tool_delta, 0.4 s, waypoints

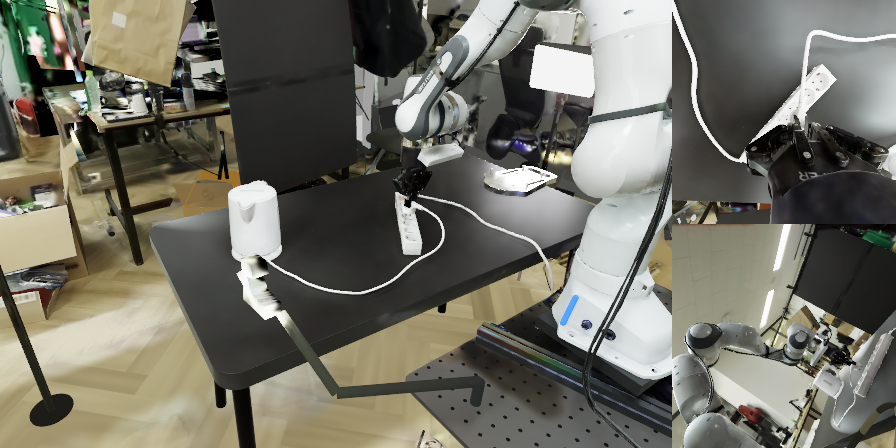R 211 573 1179, -1 100 -2, -80 -3 -60, 14. Camera 680, 0 48 88, 100 0 0

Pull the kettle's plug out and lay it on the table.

R510499494502499500486
